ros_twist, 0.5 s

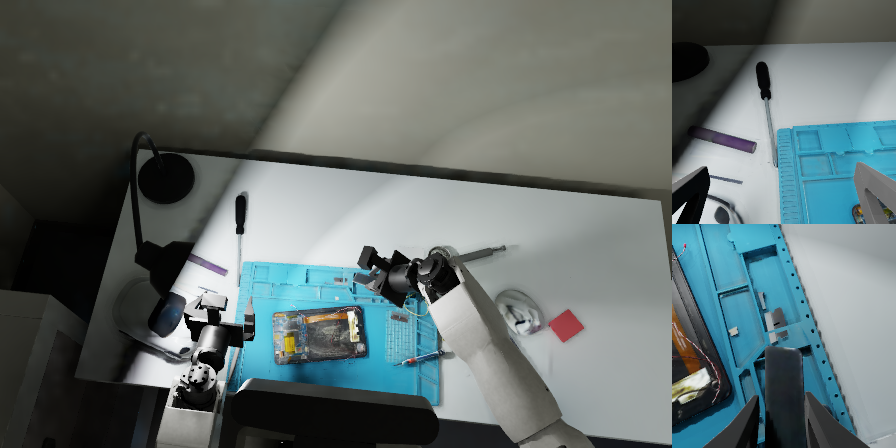R 531 -54 66, 16 58 -80, 96 -26 1, 28. L 437 236 135, 91 -3 -40, -3 -100 -1, 89. Camera 70 -1 1326, 42 3 -91, 10 -99 2

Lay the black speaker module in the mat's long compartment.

right_twist: {linear: {x: -0.012, y: 0.103, z: 0.000}, angular: {x: 0.00, y: 0.01, z: 0.17}}
right_gripper: {position: 0.021}
left_twist: {linear: {x: 0.000, y: 0.000, z: 0.000}, angular: {x: 0.00, y: 0.00, z: 0.00}}
left_gripper: {position: 0.089}
